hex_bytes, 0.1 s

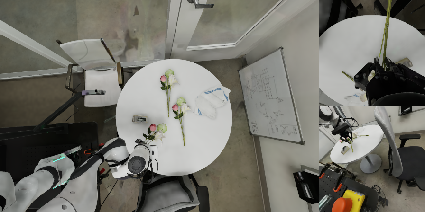R -93 852 -198, -1 100 1, -75 -1 66, 31. Camera 961, 0 100 7, 100 0 0

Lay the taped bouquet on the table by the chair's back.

7F875C7FB8017FF884FFF
